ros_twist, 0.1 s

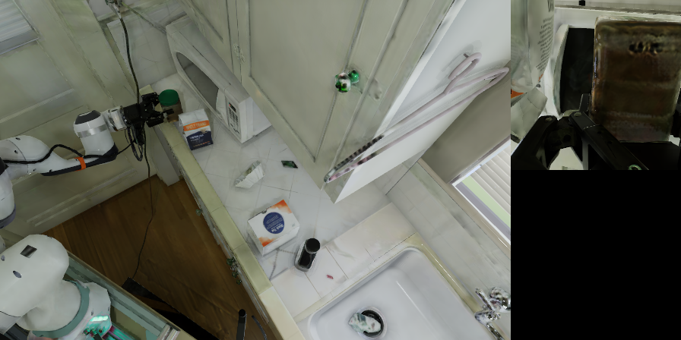R 689 226 102, 73 -68 6, 68 73 -3, 65. Camera 182 -440 1084, 39 23 -89, 50 -87 0

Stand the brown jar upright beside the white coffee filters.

twist: {linear: {x: 0.001, y: 0.003, z: 0.006}, angular: {x: 0.00, y: 0.00, z: 0.00}}
gripper: {position: 0.024}
